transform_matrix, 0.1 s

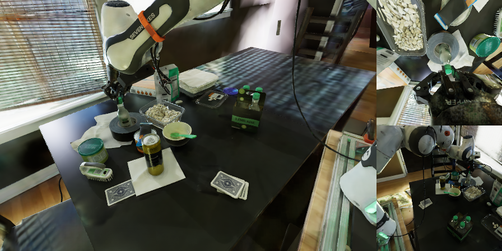R 821 123 161, 32 2 -95, -5 100 1, 26. Camera 190 486 526, 50 -63 -60, -80 -60 -4
matrix: -0.945 -0.045 0.324 0.821 -0.040 0.999 0.024 0.123 -0.325 0.010 -0.946 0.161; gripper: 0.026

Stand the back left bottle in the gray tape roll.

matrix: -0.946 -0.045 0.321 0.821 -0.040 0.999 0.024 0.123 -0.322 0.010 -0.947 0.161; gripper: 0.000
